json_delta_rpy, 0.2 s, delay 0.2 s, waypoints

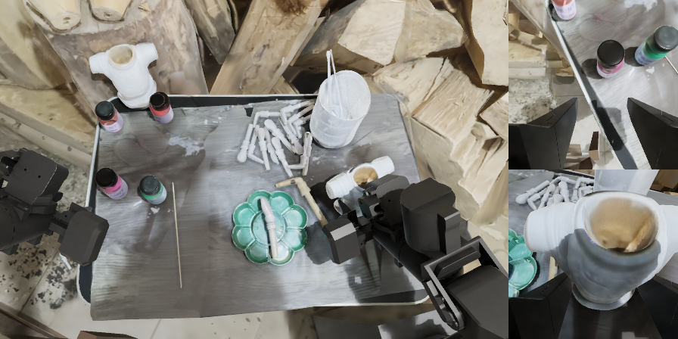R 263 -181 47, 70 13 -70, 18 -98 -1, 55. L 347 251 89, 35 -27 -90, -63 -77 -1, 47. Camera 148 27 671, 31 -9 -95, -24 -97 1

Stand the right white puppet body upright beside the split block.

{"right": {"position": {"x": -0.1, "y": -0.1, "z": -0.1}, "rotation": {"roll": -0.3, "pitch": 0.8, "yaw": -0.4}, "grip": 0.86}, "left": {"position": {"x": -0.1, "y": 0.3, "z": -0.1}, "rotation": {"roll": 0.1, "pitch": -0.2, "yaw": -0.3}, "grip": 0.65}}
